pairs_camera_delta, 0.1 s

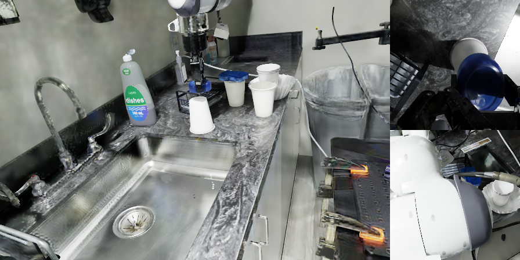R 16 -141 853, 12 88 46, -9 47 -88, 57. Camera 428, -15 -87 -47

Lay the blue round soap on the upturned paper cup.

position x=-9 y=-1 z=+0 rotation rx=+0.4 ry=+1.8 rz=-1.0 grip=-40
